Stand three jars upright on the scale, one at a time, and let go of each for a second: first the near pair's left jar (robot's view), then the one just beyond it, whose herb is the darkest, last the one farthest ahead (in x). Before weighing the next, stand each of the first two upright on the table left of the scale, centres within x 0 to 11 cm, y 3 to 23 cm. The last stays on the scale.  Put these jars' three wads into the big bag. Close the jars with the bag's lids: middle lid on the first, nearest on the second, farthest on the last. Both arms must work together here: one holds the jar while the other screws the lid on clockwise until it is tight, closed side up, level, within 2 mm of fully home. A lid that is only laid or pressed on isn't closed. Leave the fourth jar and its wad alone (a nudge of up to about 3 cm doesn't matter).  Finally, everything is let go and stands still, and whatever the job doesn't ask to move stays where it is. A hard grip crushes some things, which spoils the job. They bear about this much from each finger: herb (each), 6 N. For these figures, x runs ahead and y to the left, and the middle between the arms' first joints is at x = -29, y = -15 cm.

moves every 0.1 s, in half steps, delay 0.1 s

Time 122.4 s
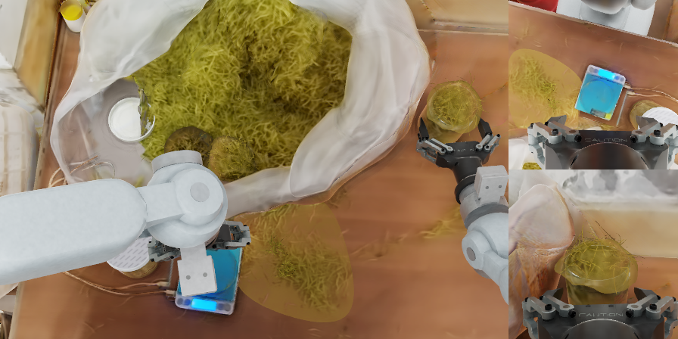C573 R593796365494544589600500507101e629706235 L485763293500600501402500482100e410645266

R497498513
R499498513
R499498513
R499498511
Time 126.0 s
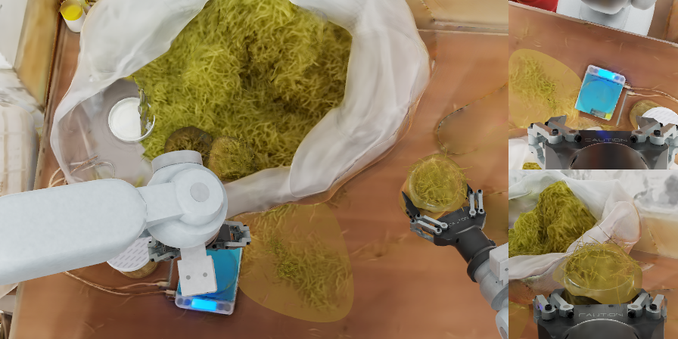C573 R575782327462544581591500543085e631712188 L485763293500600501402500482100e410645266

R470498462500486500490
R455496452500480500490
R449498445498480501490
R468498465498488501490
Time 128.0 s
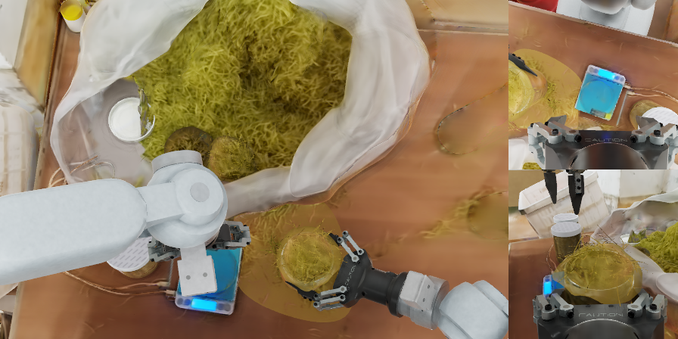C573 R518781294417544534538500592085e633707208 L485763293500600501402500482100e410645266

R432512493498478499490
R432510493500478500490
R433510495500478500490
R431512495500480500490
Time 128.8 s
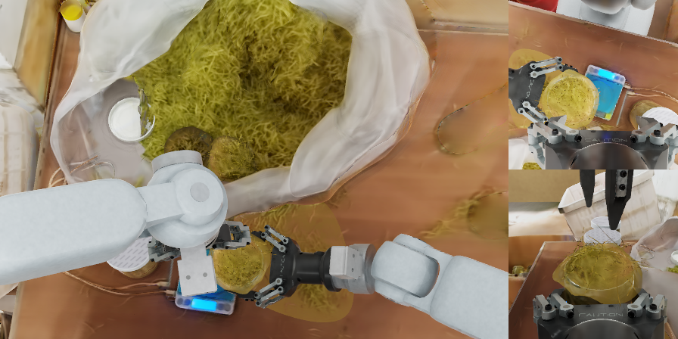C573 R490785292411544509510500599085e624704247 L485763293500600501402500482100e410645266

R472510505
R479510506
R475512507
R474510503500498500490
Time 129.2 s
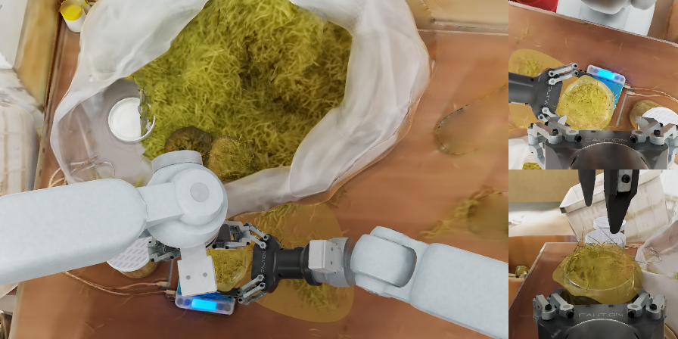C573 R484787293410544507508500600085e620705255 L485763293500600501402500482100e410645266

R480510503
R483508505
R488508503
R494510502
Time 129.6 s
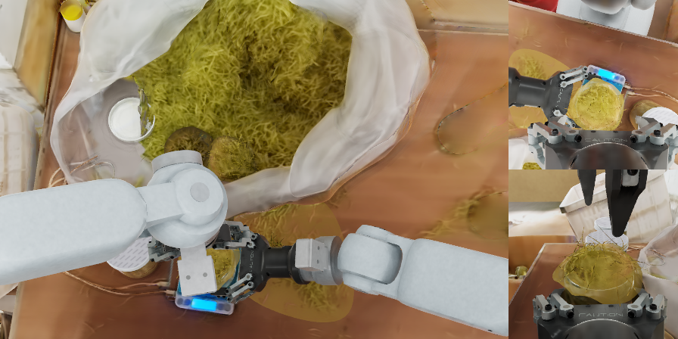C573 R479788293410544506507500600085e617707260 L485763293500600501402500482100e410645266

R499514502
R498514501500498500490
R499514502
R498514501e499514502
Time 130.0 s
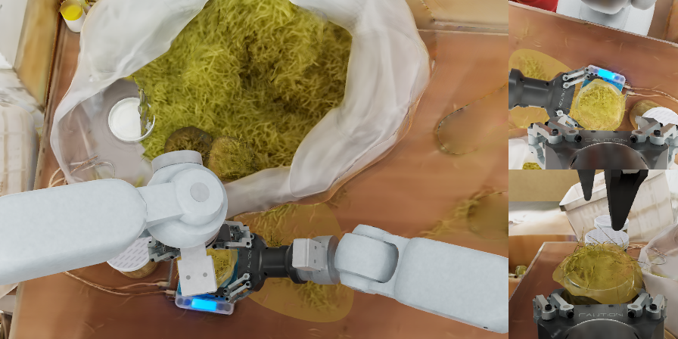C573 R479790293410544506506500600085e616708261 L485763293500600501402500482100e410645266

R500510500e501512498
R502506499
R504506501
R504506501
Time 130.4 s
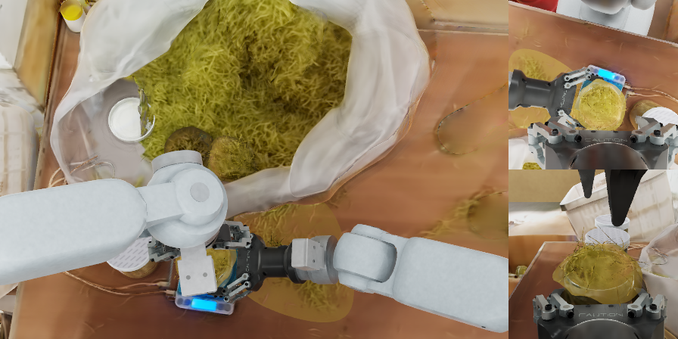C573 R478791293410543506506500600085e616709261 L485763293500600501402500482100e411645266

R502506501
R502506499
R502506499
R502506499
R502506499 L501528498500494500500
R502506499 L500550494500492500500
R502506499 L495544489
R502506499 L496534493498496501500
R502506499 L499534496
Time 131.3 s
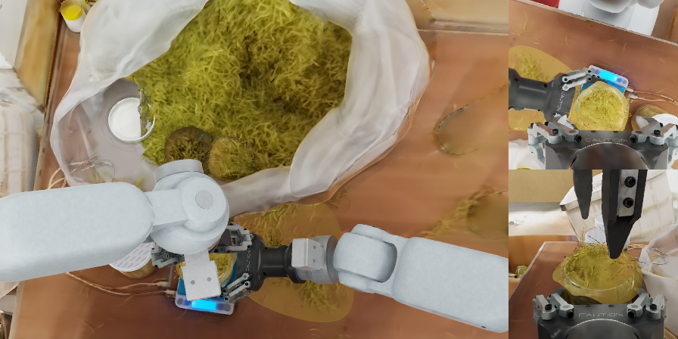C573 R478791293410543506506500600085e616709261 L485770293500600501402501478100e413646269

R502506499 L497536495
R502506499 L497524497
R502506499 L497518497
R502506501 L499518498
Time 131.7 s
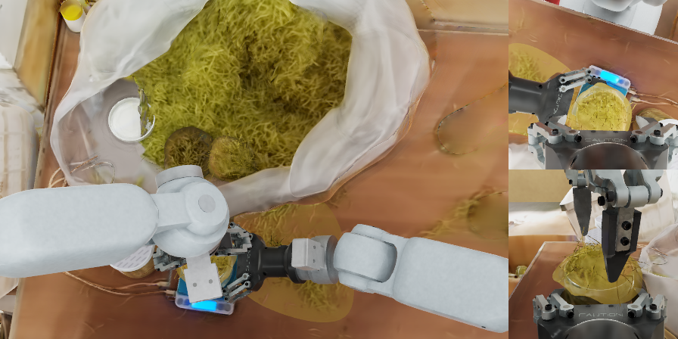C573 R478791293410543506506500600085e616709261 L485775292500600500403501477100e414648272

R502506501 L497518497
R502506499 L497516497e499512513
R502506499 L498514499e499512513
R502506501 L499514498
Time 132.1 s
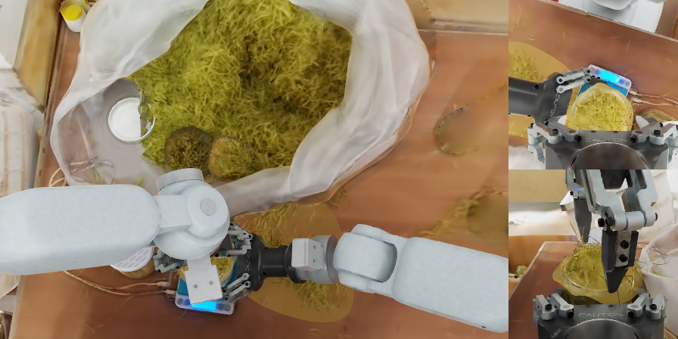C573 R478791293410543505506500600085e616709261 L485778292500600500403500477100e415649274

R502506501 L501512498
R502506499 L499510498
R502506499 L498506499500498500476
R502506501 L498502499500498500476
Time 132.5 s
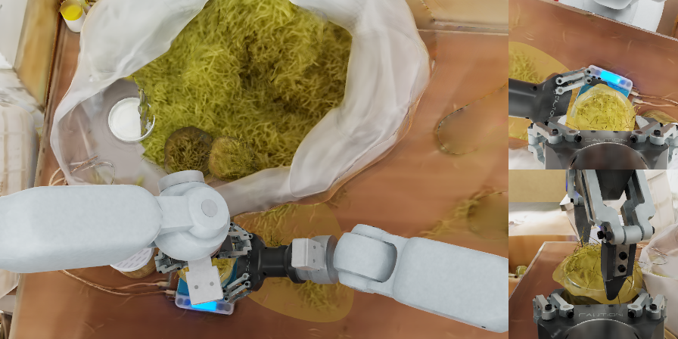C573 R478791293410543505506500600085e616709261 L485780292500600500403500477097e415651275

R502506501 L499502496500500500483
R502506499
R502506499
R502506501
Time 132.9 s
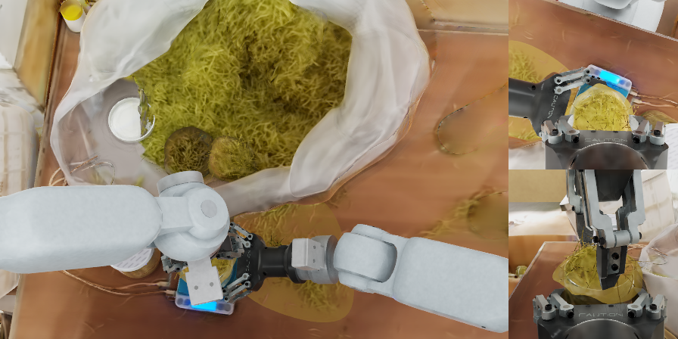C573 R478791293410543505506500600085e616709261 L485780292500600501403500477078e415650275

R502506501
R502506499
R502506499
R502506501
R502506501
R502506499
R502506499
R502506501
R502506501
R502506499 L499496498
R502506499 L499490498
R502506501 L499486498
R502506501 L498486501
R504506501 L499484502
R502506501 L499486502
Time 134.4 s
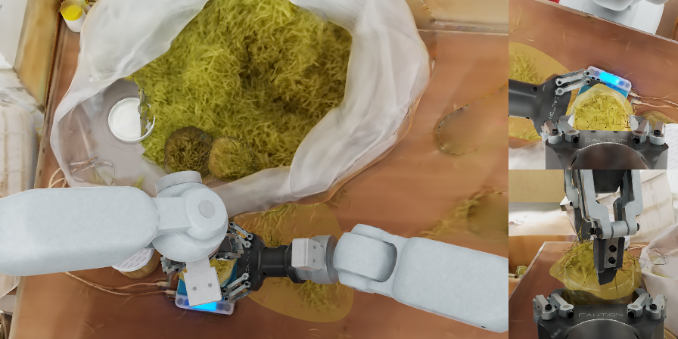C573 R478791293410543505506500600085e616709261 L485778292501600500403501477078e414650274

R502506499 L499484502500500500494
R502506499 L499480504500500500494
R502504501 L499468504
R502504499 L499456504
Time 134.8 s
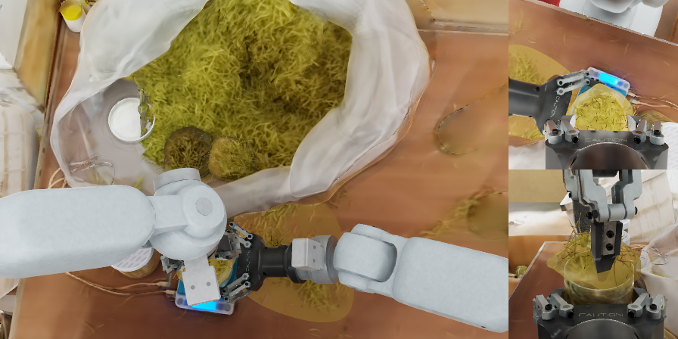C573 R478791293410543505506500600085e616709261 L485775291501600500403501477073e413649272

R502504499 L502452506
R502504499 L502452506
R502506499 L500470506
R502506499 L500488506
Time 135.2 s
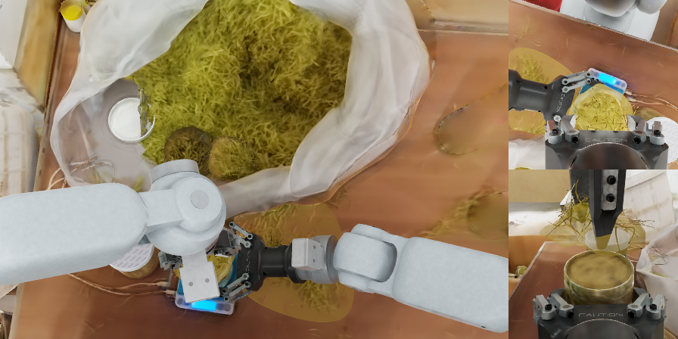C573 R478791293410543505506500600085e616709261 L485767291501600500403501477072e410646268

R502504499 L497498503
R502504499 L497498503
R502504499 L497498503
R502504499
R502504499
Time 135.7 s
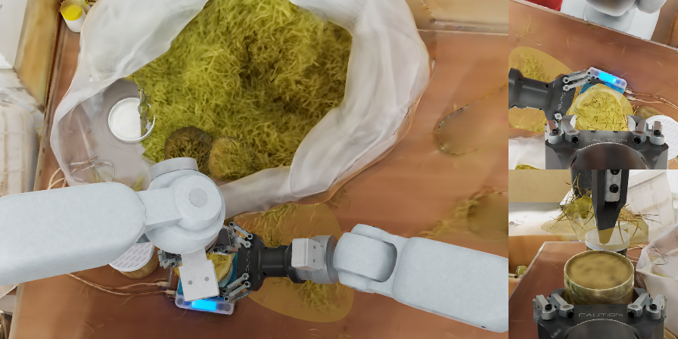C573 R478791293410543505506500600085e616709261 L485766292501600500403501477072e410646267

R502504499
R502504499
R502504499499500498517 L500498531502500499500
R502504499499500498517 L499496560505500497500
R500500500500500500514 L498498563505500495500
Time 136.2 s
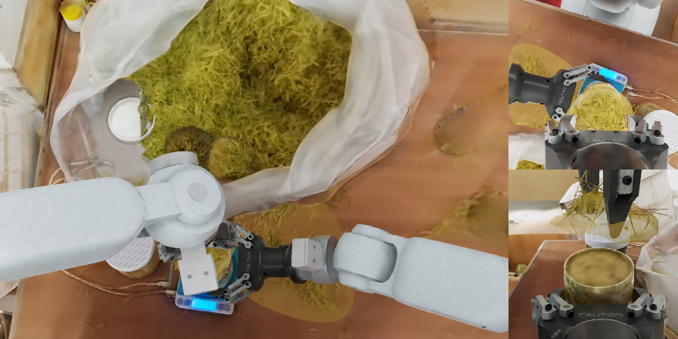C573 R479792293411544505506500600092e616709261 L485765296501600501403501478072e410647268

R498494501501500502505 L498500563505500495500
R498494501 L497500569505500495500
R498496501 L498500554505500495500
R514492498 L498504554505500495500e488522518
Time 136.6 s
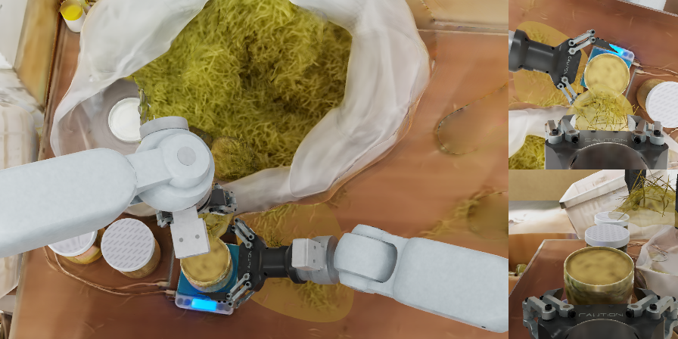C573 R479792293411544506506500600101e616709260 L484765309505600505402506479072e408650270

R532486498 L498510563505500495500e490528523
R532488498 L500508558505500495500
R530490496 L501510560505500495500
R531490494 L499516566505500495500
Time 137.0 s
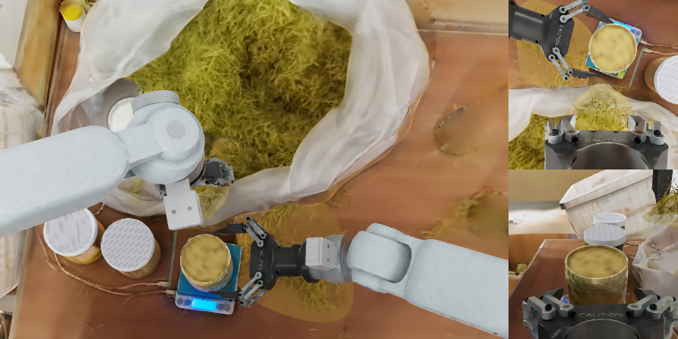C573 R484790294410544506506500600101e619708256 L484766320508599509402510480072e406654274

R534490495 L496518571505500495500
R531486494 L497518569505500495500
R532486496 L498522571507500494500
R534486497 L498524571507500494500e497536528
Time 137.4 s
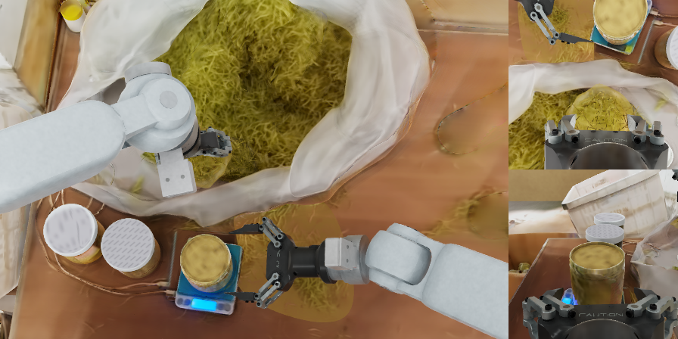C573 R491788293410544506506500600101e623706250 L483770334512598513403514482072e407658278

R520492497 L498514540e496526517
R516484500501500502500 L500512541503500495500
R521476501501500504500 L503516559505502495500
R526474506502502506500 L498522565505500495500
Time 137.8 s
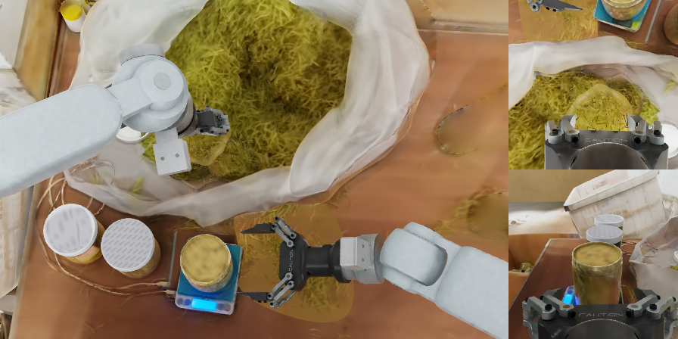C573 R496785293410543506506500600101e626705244 L483773345515598516403518483072e407664282

R521462509500500508500 L498526563505500495500
R519450516501502510500 L498534563505502495500
R513462517502502508500 L496528540
R510458516500502508500 L497532530503500497500
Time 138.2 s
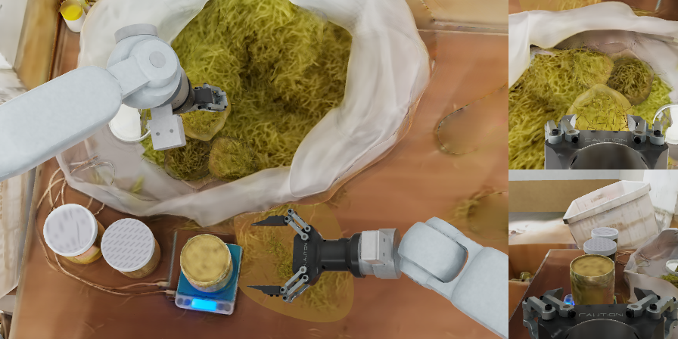C573 R500777295408538506507500600101e628704239 L482779357519596519404522485072e408669287

R512442522501502512500 L502542532505500497500
R512454522503502510500 L499540521
R511458520502502508500 L499538513501500498500e495530512
R511452518501502510500 L503542510503502497500e493532512
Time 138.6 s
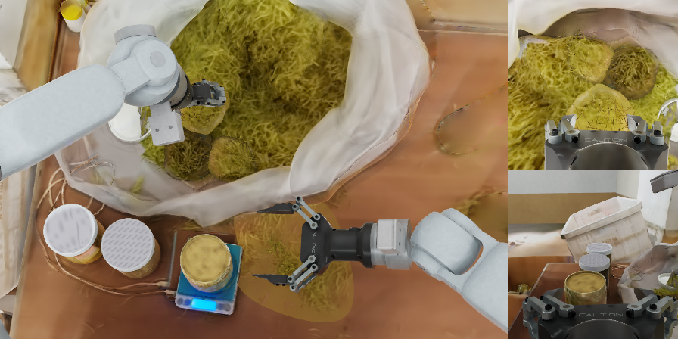C573 R502768298405532507508500600101e629703236 L482786363520596521404524485072e409674290

R511452520503502510500 L501546504
R507474511 L503522503
R504478509501502504500 L501520502501500498500
R504476509500500506500 L502522501
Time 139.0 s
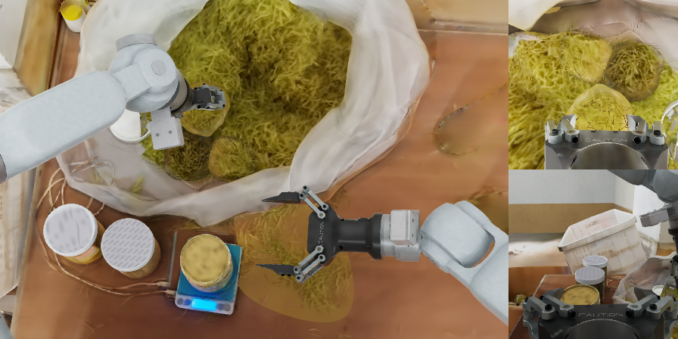C573 R504760301404527509509500600101e630702234 L482792364522595523404525486072e408679292

R506476509502500506500 L499528498
R507482511 L502520499
R504484507501502504500 L502516501
R503486505 L502514499502500499500
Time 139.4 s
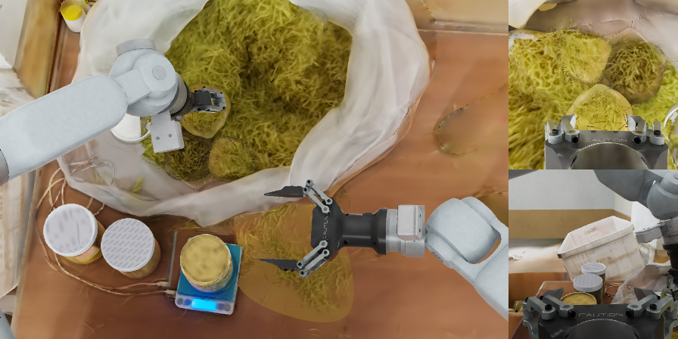C573 R504756302403524509509500600101e630702233 L482796364522595523404526486072e408681293

R503488505 L500514500
R503486503499500502500 L501514496
R503488505 L499514498
R503492505501500502500 L502510499
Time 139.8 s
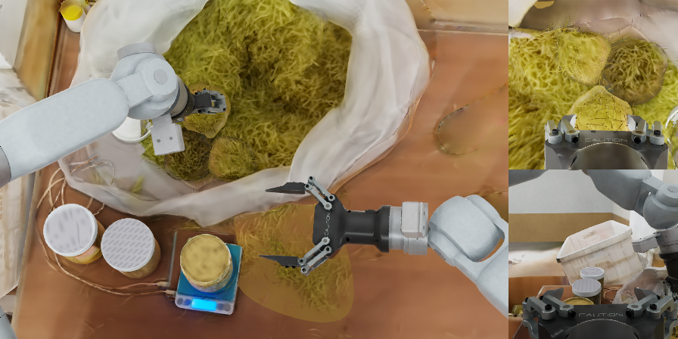C573 R505754303403522509510500600101e630702232 L482798364523595524404526487072e409681293

R501496504 L500506500
L502504499
L502504499
hold
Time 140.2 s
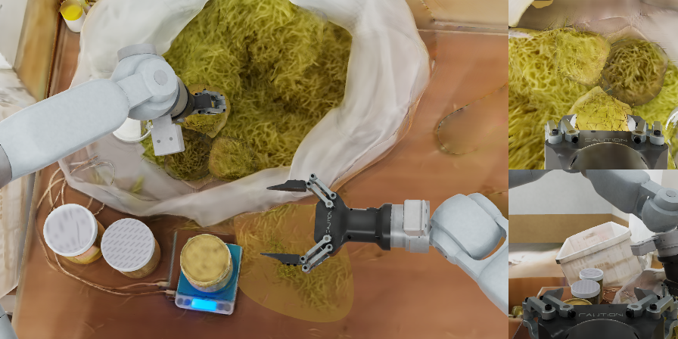C573 R505753304403521509510500600101e630702232 L482799364523595524404526487072e409682293

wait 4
R500500500545490497500 L500500500499500498525
R500500500587482492500 L500500500499500498525
R500498500599480491500 L498474499500500500517
R499496498599478491500 L500448500
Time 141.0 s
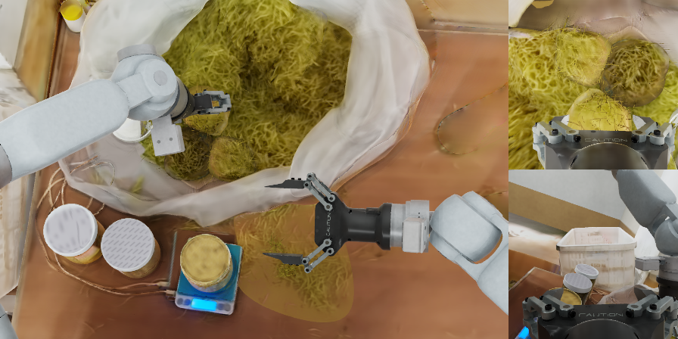C573 R505753304403522510500459591101e630703232 L482799364523595523404526487095e408681293

R499496496599478491500 L494434502502498499500
R499496496599478493500e506534484 L489440497501496502500
R498496494601476492500e506538484 L465454493500490506460
R497496495607476491500 L450466492498486509460
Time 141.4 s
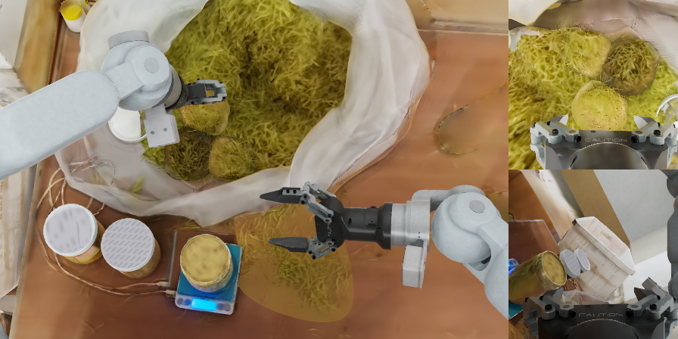C573 R506754304403522510484410541101e631707230 L479787365520595525404525484092e406676289

R497494495605476491500 L433482490496480509460
R496494493603476492500 L430488491497478511463
R498494492585480494500 L444492492498484509475
R498496492583480493500 L446496491498484509487e478500487
